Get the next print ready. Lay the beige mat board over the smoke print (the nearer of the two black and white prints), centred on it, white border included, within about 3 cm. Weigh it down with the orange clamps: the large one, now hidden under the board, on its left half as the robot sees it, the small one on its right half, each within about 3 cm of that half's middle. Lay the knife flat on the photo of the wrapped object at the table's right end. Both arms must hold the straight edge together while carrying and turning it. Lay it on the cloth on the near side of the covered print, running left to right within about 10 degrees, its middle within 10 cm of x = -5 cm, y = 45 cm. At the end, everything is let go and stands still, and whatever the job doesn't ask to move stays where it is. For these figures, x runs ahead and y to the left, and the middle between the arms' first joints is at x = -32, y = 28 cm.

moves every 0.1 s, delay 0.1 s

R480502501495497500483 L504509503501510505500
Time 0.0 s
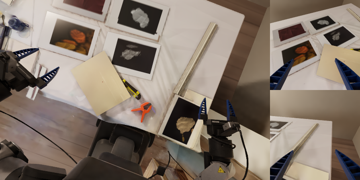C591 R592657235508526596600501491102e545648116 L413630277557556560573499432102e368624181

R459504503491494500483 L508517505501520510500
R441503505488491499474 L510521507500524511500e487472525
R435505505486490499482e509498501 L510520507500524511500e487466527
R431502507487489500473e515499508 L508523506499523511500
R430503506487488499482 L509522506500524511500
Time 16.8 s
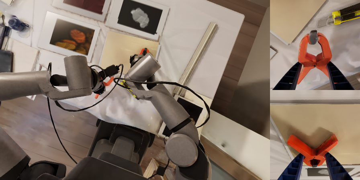C591 R509684289508594533403500523047e531595208 L453673257500600500553500415056e396578240

R500502499
hold
hold
hold
hold
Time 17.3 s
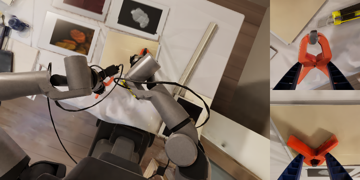C591 R509684289508594533403501523047e531595208 L453673257500600500553500415056e396578240

R500500499500500500522
R500500499500500500522
R500500500500500500519
R502498502
R501499501
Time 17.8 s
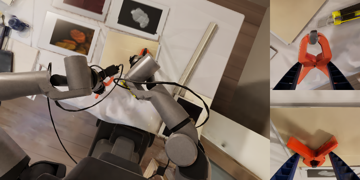C591 R509684289508594533403501523067e531595208 L453673257500600500553500415056e396578240

hold
hold
R501479500500499500500
R501459498499497500500
R502455485496486499500 L509499517500490500490
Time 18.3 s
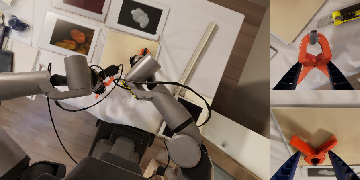C591 R510680288508595531402501522067e534592208 L453673257500600500553500415056e397579240

R502464469493475498500 L518497534500480500490
R503482456491472497500 L526495547501474499490
R502495452491472498500 L527495549500472499490
R492504450490471498500e526500493 L527496550500472500490
R484505452490472497500e514504496 L528498550500472500490
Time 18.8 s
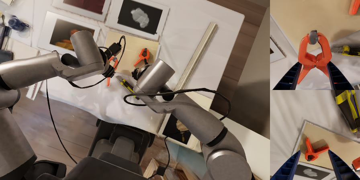C591 R510669270501598520403506477067e550580206 L463671276500600500582500443056e410582245

R470505456490472498494 L527506546500473500490
R466505460490472498494 L524513543501474500490
R463505465491473498495 L516521528500485500490
R462504469492474498500 L508525515500496500490
R477501483496485499500 L503524506
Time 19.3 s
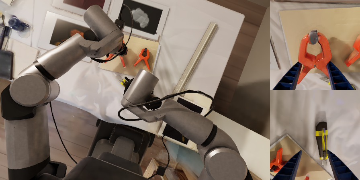C591 R496672249500600502426501433061e548582206 L474676295501600501597500477056e432590248

R491499496499496499500 L501519503
Re495491500 L499514501
Re496490500 L499512501
L500507501
L500504500
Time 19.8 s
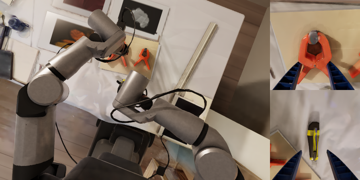C591 R492672247501600500432501427061e543581207 L475683297501600501597499477056e437595247

L499502500
L499502500
L499502500
L499502500
hold
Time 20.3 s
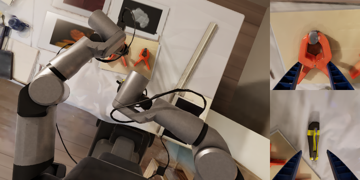C591 R492672247501600500432501427061e543581207 L475683297501600501597499477056e437596247

hold
hold
R501513499 L499501500500500501522
R502526499 L499501500500500501522
R503531497 L500501500500500500519
R502527498499501500500
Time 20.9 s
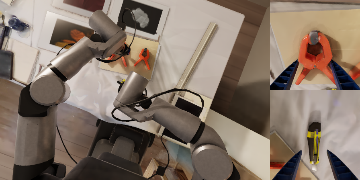C591 R492678247501600501432501427061e542583208 L475684297500600501597500477075e437596247

R502520498 L499493498
R502516498 L499485497
R501509499500501500460 L499477497
R500504499500500500460 L500474497
R500489499500500500460 L500474497e493478501
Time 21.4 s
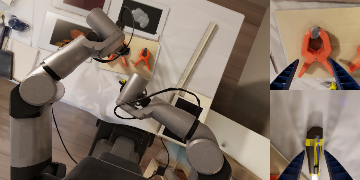C591 R493686247501600500431501427041e542587208 L474678295500600501597500477077e434592248

R500476499500500500466 L500474497e495478500
R500467502500500501466 L498477499
R500467502500500501466 L498480498
R501480502 L500489498
R500492501 L500495500
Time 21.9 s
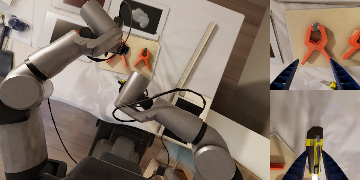C591 R492674246500600500432500427035e544582207 L474667294500600501597500477077e431584248

hold
hold
R501499501
R501499501
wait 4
R517498489500510500490
R533497479500519500490
R546497470500523499490
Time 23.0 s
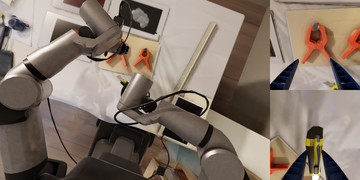C591 R497673244500600500424500435035e549579205 L474667294500600501597500477077e430583248

R549498465500526499490
R552498463499527500490
R552497463499527500490
R551498463500527500490
R550498463500527500490e546499459
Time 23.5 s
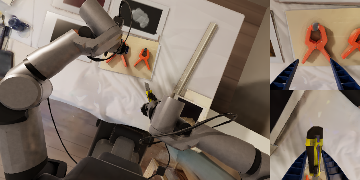C591 R522671227501600500402501479035e572572192 L474667294500600501597500477077e430583248

R551498462499527500490e544501454
R550497463499528501490
R550498463499528501490
R551500463499528500490
R545511466499518500490
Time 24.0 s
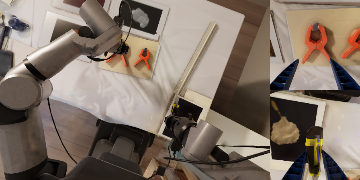C591 R547669210500600500404500529035e591570169 L474667294500600501597500477077e430583248

R539520471500508500490
R524526478499504501490
R512527485e506515490
R505523492e503516499
R501518495
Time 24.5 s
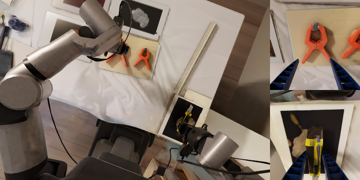C591 R562678200500600500409500541035e597572155 L474667294500600501597500477077e430583248

R499513498
R499511497
R499507497
R498504498
R498502499
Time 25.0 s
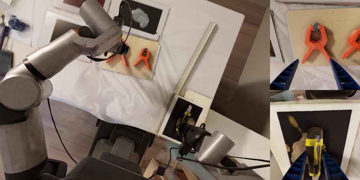C591 R562683199500600500409500541035e597575155 L474667294500600501597500477077e430583248

R498502498
R499502498
R499502498
R499501498
R499501498
R499501499
R499501499
R499501499499499500522
R499501499499499500522
R499500499500500500519
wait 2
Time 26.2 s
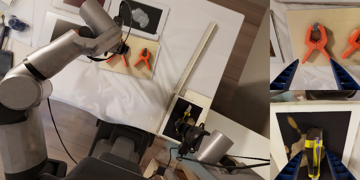C591 R562683199500600499409500541056e597575155 L474667294500600501597500477077e430583248

hold
hold
R501483501
R501466502
R504460523503500499500 L517501490503503496500
R507463539504500498500 L533501481507506493500
